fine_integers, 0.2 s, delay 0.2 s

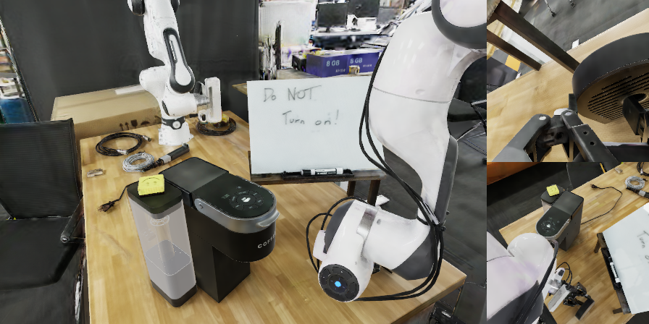R 415 -261 77, 18 -88 -43, -73 17 -66, 50. Camera 217 403 669, 61 -63 -48, -73 -68 -4
41498,-26096,7743,11161,-21743,14830,5005

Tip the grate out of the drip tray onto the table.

42104,-26032,7464,11519,-21051,15105,1107
